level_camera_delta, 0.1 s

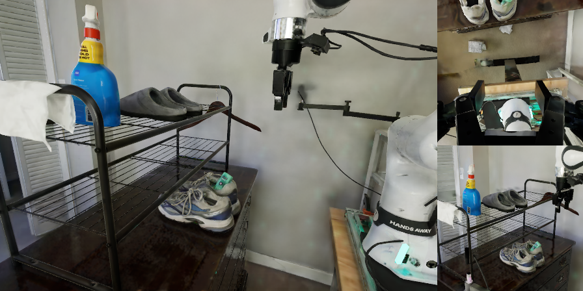R 181 61 640, 3 100 2, 45 -3 89, 64. Camera 434, 1 28 96, 100 -5 0

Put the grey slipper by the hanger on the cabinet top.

R437469555504502507493
